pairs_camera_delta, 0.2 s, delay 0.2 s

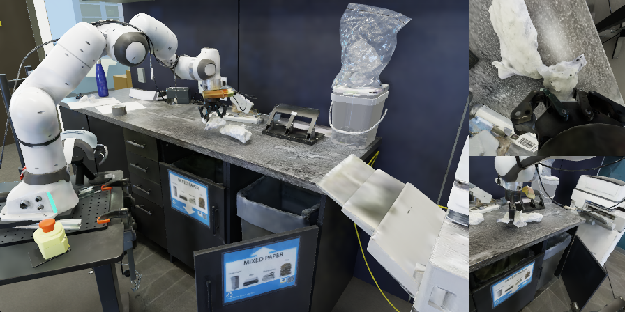R -101 -156 1507, 3 92 39, -96 13 -26, 51. Camera 493, 0 -92 -39

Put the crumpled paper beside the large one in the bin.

position x=-6 y=-11 z=-5 rotation rx=-0.1 ry=-0.6 rz=+1.4 grip=-40
